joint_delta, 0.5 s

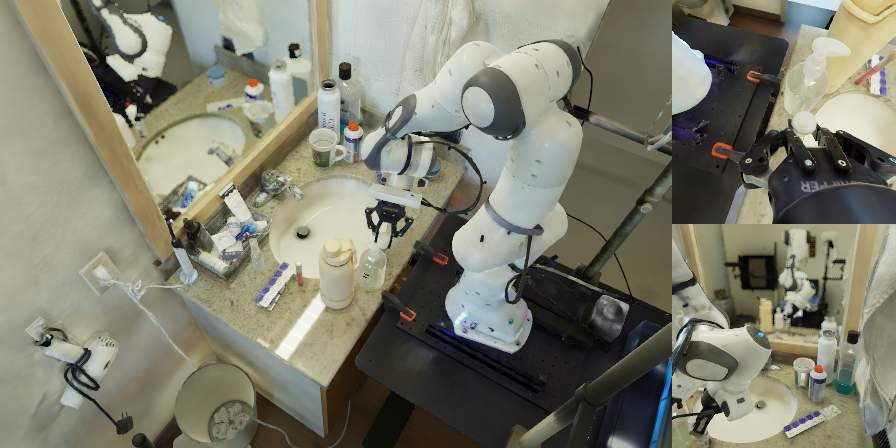R joints -33 4 10 -157 36 132 19, 290 -23 90, -15 56 -81, 96 27 1, 36. Camera -1 673 1193, 32 -50 -81, -84 -54 0

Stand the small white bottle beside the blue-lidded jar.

R481486463571350386470464
